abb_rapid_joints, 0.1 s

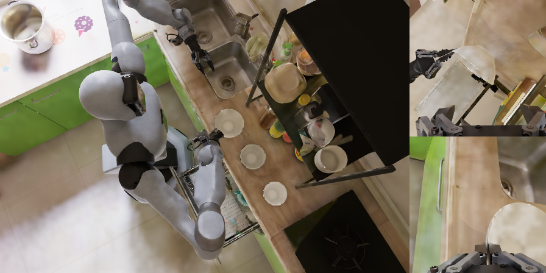R joints -121 -47 69 132 48 -16 -8, 330 7 509, 21 60 -78, 85 28 44, 4. L joints 18 10 56 -99 82 1 -67, 335 285 568, 37 -91 -21, 63 41 -66, 85. Camera 222 -351 1873, 3 23 -97, 99 -14 0
T_ROB_R: MoveAbsJ [-121.4,-47.3,68.5,131.7,47.8,-15.5,-7.7], vmax, fine, tool0;
T_ROB_R: g_MoveTo 3.7;
T_ROB_L: MoveAbsJ [17.6,9.7,56.4,-99.3,82.0,1.5,-66.6], vmax, fine, tool0;
T_ROB_L: g_MoveTo 85.4;

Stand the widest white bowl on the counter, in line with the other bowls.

T_ROB_R: MoveAbsJ [-124.1,-51.9,72.0,128.5,50.2,-16.2,-6.5], vmax, fine, tool0;
T_ROB_R: g_MoveTo 0.0;
T_ROB_L: g_MoveTo 86.1;
